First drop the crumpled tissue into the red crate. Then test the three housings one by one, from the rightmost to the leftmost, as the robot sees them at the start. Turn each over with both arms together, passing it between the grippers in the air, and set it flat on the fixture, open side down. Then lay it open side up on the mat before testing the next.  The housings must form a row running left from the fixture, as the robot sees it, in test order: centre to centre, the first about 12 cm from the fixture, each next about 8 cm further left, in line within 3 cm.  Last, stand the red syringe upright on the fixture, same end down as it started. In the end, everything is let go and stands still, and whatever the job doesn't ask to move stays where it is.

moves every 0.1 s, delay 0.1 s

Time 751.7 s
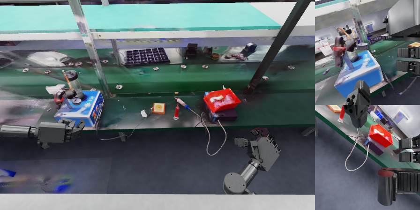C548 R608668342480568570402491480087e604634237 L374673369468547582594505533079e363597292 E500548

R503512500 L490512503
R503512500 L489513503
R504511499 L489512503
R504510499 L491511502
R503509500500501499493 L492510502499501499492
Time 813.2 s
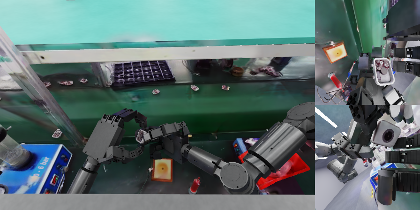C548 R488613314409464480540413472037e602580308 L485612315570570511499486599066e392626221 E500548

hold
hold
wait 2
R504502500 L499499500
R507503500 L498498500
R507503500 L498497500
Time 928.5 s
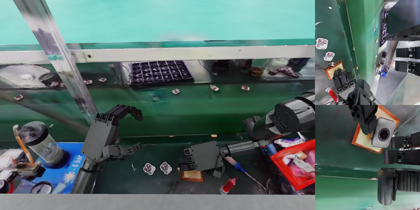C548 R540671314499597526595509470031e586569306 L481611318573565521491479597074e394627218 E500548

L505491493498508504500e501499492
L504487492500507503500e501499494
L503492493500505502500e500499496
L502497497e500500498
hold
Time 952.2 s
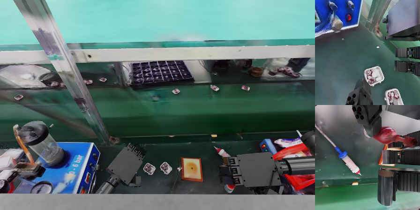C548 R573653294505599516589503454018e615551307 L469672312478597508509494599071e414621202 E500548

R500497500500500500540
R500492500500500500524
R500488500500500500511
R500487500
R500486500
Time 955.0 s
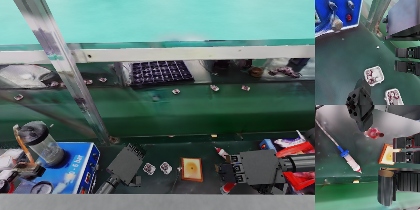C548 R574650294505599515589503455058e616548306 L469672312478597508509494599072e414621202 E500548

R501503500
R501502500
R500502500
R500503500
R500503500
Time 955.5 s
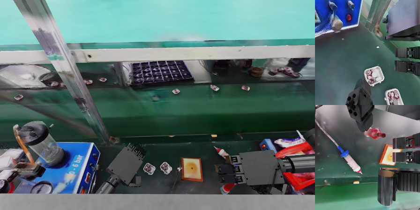C548 R574651294505599515589503455058e616550307 L469672312478597508509494599072e414621202 E500548

R500502500
R500502500
R500503500
hold
hold
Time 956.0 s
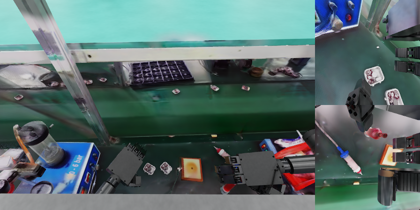C548 R574652294505599515589503455058e616551307 L469672312478597508509494599072e414621202 E500548

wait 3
R499506500
R499512500
R499510500
R500510499500500500496
R501513499
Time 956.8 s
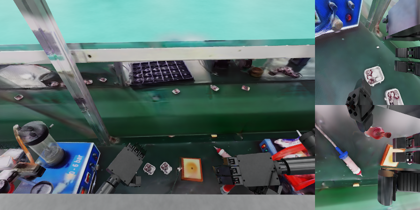C548 R574656294505599516589503455058e616555307 L469672312478597508509494599072e414621202 E500548

R501514498
R500514498
R500514499
R500511499
R500506499500500500484
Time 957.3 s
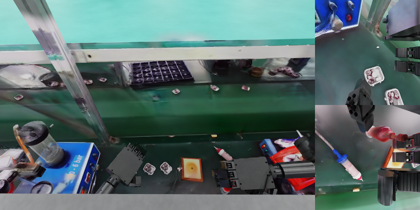C548 R574664294505599516589503455056e616562307 L469672312478597508509494599072e414621202 E500548

R500504499500500500484
R500502500500500500478
R500501500500500500476
hold
hold
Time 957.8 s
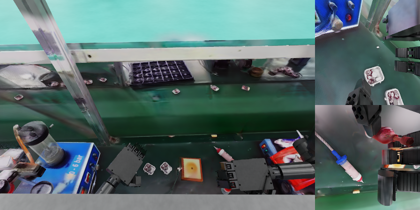C548 R574665294505599516589503455018e616563307 L469673312478597508509494599072e414621202 E500548

hold
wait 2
R500494500
R500488500
R500486501
R501486500
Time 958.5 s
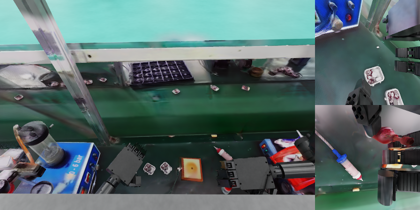C548 R574661294505599516589503454018e616561307 L469673312478597508509494599072e414621202 E500548

R501492500
R500492500
R500488500
R500487501
R500486501
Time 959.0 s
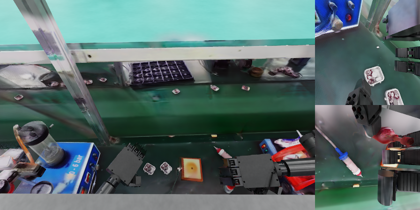C548 R574655294505599516589503454018e616554307 L469673312478597508509494599072e414621202 E500548

R500492500
hold
hold
hold
R500499500500500500540
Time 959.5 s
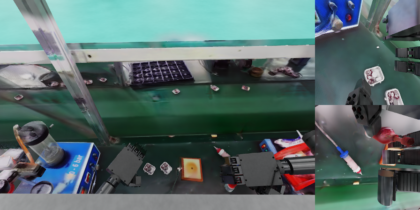C548 R574653294505599516589503454018e616551307 L469673312478597508509494599072e414621202 E500548

R500497500500500500540
R500492500500500500524
R500487500500500500511
R500486501
R500486501
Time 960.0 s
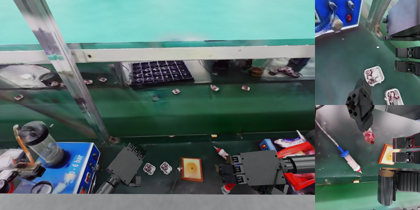C548 R574648294505599516589503454058e616547306 L469673312478597508509494599072e414621202 E500548

R500486500
R500486500
R500492500
R500498500
hold
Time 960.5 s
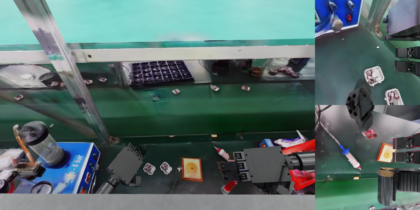C548 R574643294505599516589503454058e616542305 L469673312478597508509494599072e414621202 E500548

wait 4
R500503501
R501507502
R502508502
R501507502
R501504502
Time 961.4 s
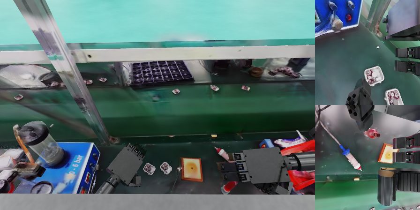C548 R575646295505599516589503455058e616544306 L469673312478597508509494599072e414621202 E500548

R501504501
R500505500
R500505499
R500505499
R500504500
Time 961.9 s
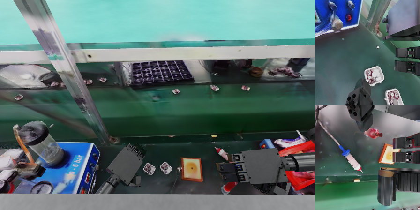C548 R575648294505599516589503455058e616547306 L469673312478597508509494599072e414621202 E500548

R500503500
R500503500
R500503500
R500503500
R500503500
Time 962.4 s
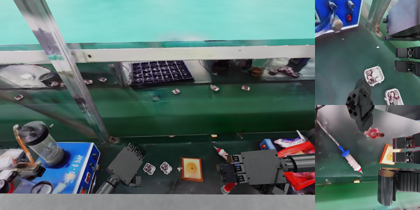C548 R575650294505599516589503455058e616548306 L469673312478597508509494599072e414621202 E500548

R500502500
R500502500
R500503500
R500503500
R500502500
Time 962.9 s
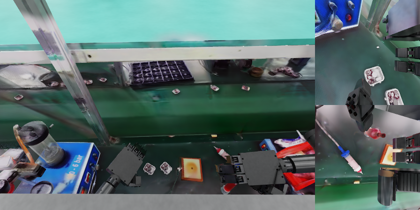C548 R575651294505599516589503455058e616550307 L469673312478597508509494599072e414621202 E500548

R500502500
R500503500
R500503500
hold
hold
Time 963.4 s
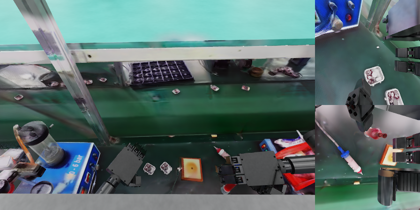C548 R575652294505599516589503455058e616551307 L469673312478597508509494599072e414621202 E500548

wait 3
R500506500
R500512500
R500510500
R500510499500500500496
R500513499500500500495
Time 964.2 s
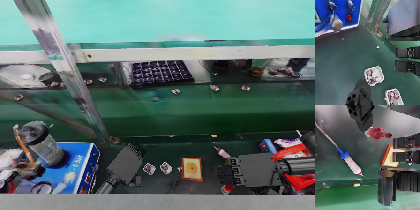C548 R575657294505599516589503455058e616556307 L469673312478597508509494599072e414621202 E500548

R500514499
R501514499
R500513498
R500511498
R500507499500500500484
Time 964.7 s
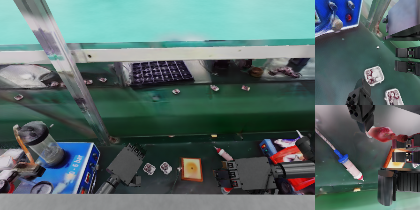C548 R575664294505599516589503455055e616562307 L469673312478597508509494599072e414621202 E500548

R500504500500500500484
R500502500500500500480
R500500500500500500476
hold
hold
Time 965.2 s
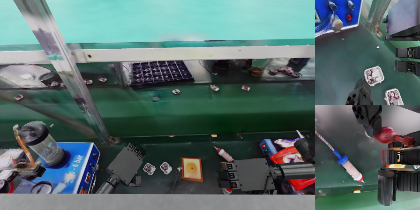C548 R575665294505599516589503455017e616563307 L469673312478597508509494599072e414621202 E500548

hold
hold
R500494500
R500488500
R500487500
R500487501
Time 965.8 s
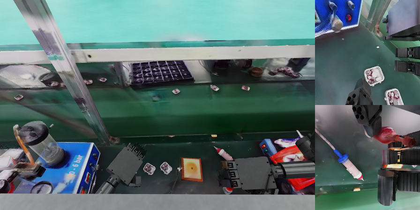C548 R575661294505599516589503455017e616560307 L469673312478597508509494599072e414621202 E500548

R500486501
R500486500
R500486500
R500486500
R500493500
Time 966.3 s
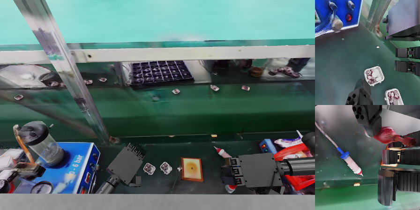C548 R575653294505599516589503454017e617553307 L469673312478597508509494599072e414621202 E500548

hold
hold
hold
R500498501500500500540
R500497500500500500540
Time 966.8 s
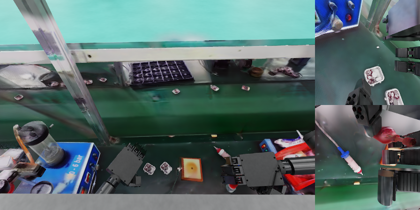C548 R575652294505599516589503455034e617551307 L469673312478597508509494599072e414621202 E500548

R500492500500500500525
R500487500500500500512
R500486500500500500505
R500487500
R500487501
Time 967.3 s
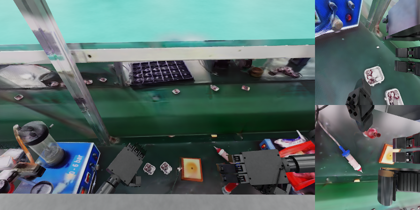C548 R575646294505599516589503454059e616546306 L469673312478597508509494599072e414621202 E500548

R500486501
R500491500
R500498500
hold
hold
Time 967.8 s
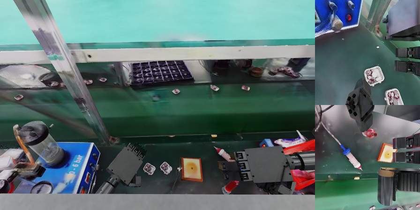C548 R575643294505599516589503454059e616542305 L469673312478597508509494599072e414621202 E500548

hold
R500504500
R501507500
R501508500
R500507500
R501506500
R501506500
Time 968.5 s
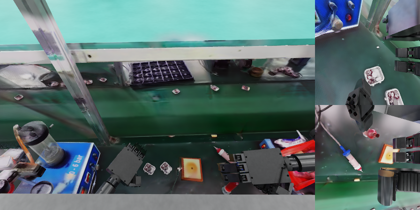C548 R576646294505599516589503455059e616545306 L469673312478597508509494599072e414621202 E500548

R501506500
R501505501
R500504501
R500503500
R501503500
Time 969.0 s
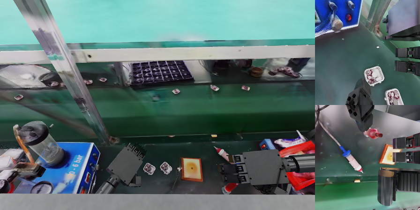C548 R576649294505599516589503455059e617548306 L469673312478597508509494599072e414621202 E500548

R501503500
R500503500
R500503500
R500503500
R500503500
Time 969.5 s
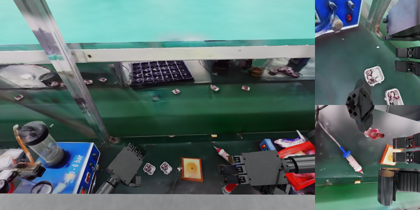C548 R576650294505599516589503455059e617549306 L469673312478597508509494599072e414621202 E500548

R500502500
R501502500
R501503501
R500503500
R500502500
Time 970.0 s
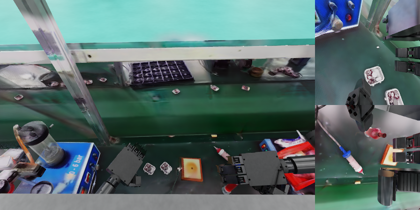C548 R576651294505599516589503455059e617550306 L469673312478597508509494599072e414621202 E500548

R500503500
R500502500
hold
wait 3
R500507501
R500512501
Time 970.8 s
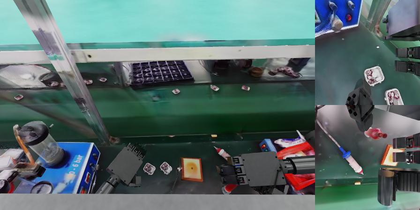C548 R576653294505599516589503455059e617552307 L469673312478597508509494599072e414621202 E500548

R499510500
R499510499500500500495
R500513499500500500495
R501514499
R500514499
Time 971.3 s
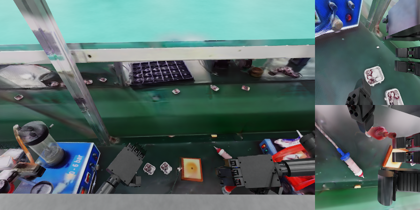C548 R576659294505599516589503455055e617558307 L469673312478597508509494599072e414621202 E500548

R500514498
R500511499
R500507499500500500484
R500504499500500500484
R500502500500500500480
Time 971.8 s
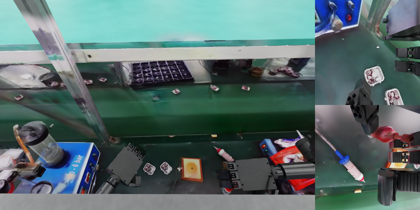C548 R576665294505599516589503455037e617563307 L469673312478597508509494599072e414621202 E500548

R500501500500500500476
hold
hold
hold
hold
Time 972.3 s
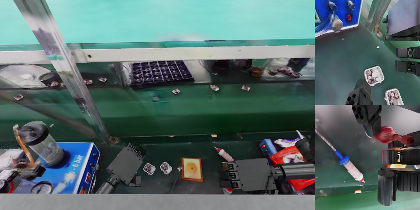C548 R576665294505599516589503455018e617563307 L469673312478597508509494599072e414621202 E500548

hold
R500494500
R500488500
R500486501
R500486500
R500486500
R500486500
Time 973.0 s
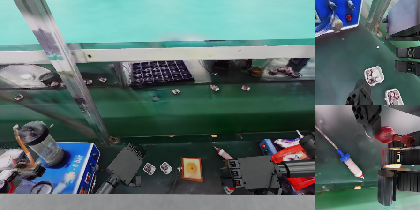C548 R576659294505599516589503455018e617558307 L469673312478597508509494599072e414621202 E500548

R500486501
R500487501
R500493500
hold
hold
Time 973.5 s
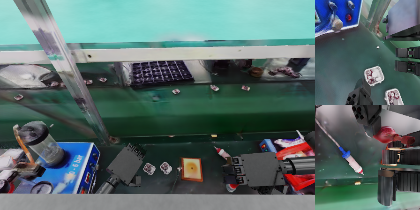C548 R576653294505599516589503454018e615552307 L469673312478597508509494599072e414621202 E500548

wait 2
R494501506500499499500e494498501
R479505520500497498500e478497504
R458507536501496498500e461496506
R439503544501495499500e452494504
R428496543501496501500e450493501
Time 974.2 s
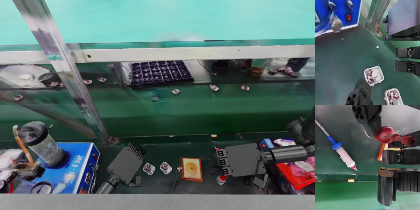C548 R560655307507599515591500459018e604550308 L469673312478597508509494599072e414621202 E500548

R431491533501497502500e456494498
R453492517e472496497
R482496506e490499499
R497499501
hold
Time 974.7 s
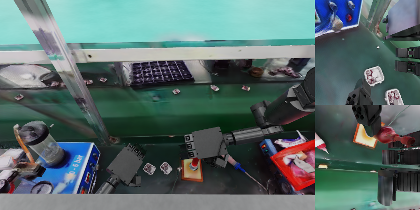C548 R539652316504599516592502462018e590548308 L469673312478597508509494599072e414621202 E500548

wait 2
R501503500
R501505501
R501505500
R501504500
R501504501
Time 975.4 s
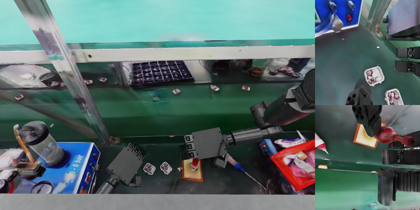C548 R540654316504599516592502462018e590549308 L469673312478597508509494599072e414621202 E500548

R501504501
R500503500
R500503500
R500503500
R500502500
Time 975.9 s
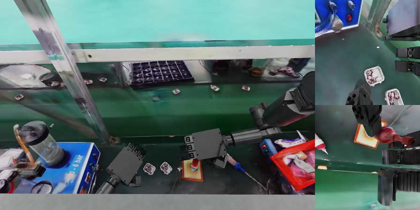C548 R540656316504599516592502462018e590551308 L469673312478597508509494599072e414621202 E500548

R500502500
R500503500
R500503500
R500502500
R500502500
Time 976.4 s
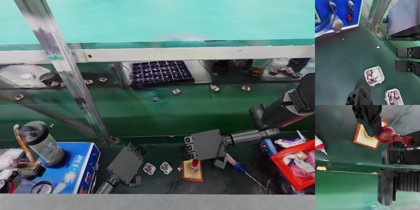C548 R540657316504599516592502462017e590552308 L469673312478597508509494599072e414621202 E500548

R500503499
R500503499
R500502500
R500501501
hold
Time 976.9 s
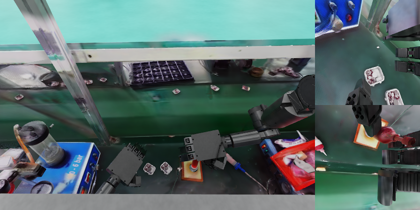C548 R540658316504599516592502462017e591553308 L469673312478597508509494599072e414621202 E500548

hold
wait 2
R500504499
R500507499
R500506500
R500503500
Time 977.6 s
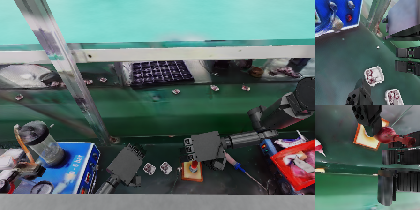C548 R540660316504599516592502462017e591555308 L469673312478597508509494599072e414621202 E500548

hold
hold
R500500500500500501522
R500500500500500501522
R500498500500500500534
R500497500500500500529
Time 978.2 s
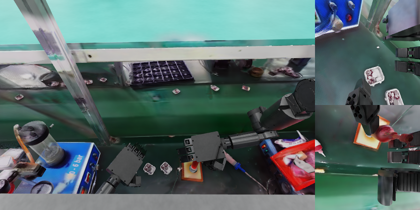C548 R540660316504599516592503462048e591555308 L469673312478597508509494599072e414621202 E500548

R500492500500500500515
R500487500500500500506
R500486501
R500486501
R500486500
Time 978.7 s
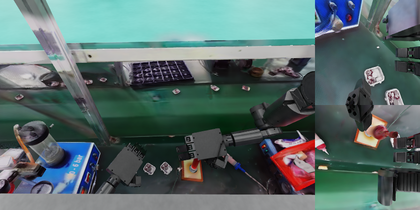C548 R540654316504599516592502462062e591549308 L469673312478597508509494599072e414621202 E500548

R500486500
R500488500
R500488500
R500486500
R499486501
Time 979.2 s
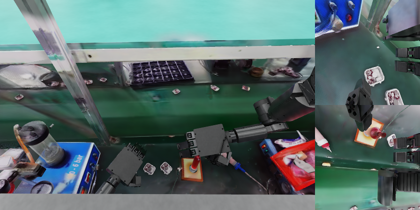C548 R541647316504599516592502461062e590543307 L469673312478597508509494599072e414621202 E500548

R499486501
R500486500
R500486500
R500486500
R500489500
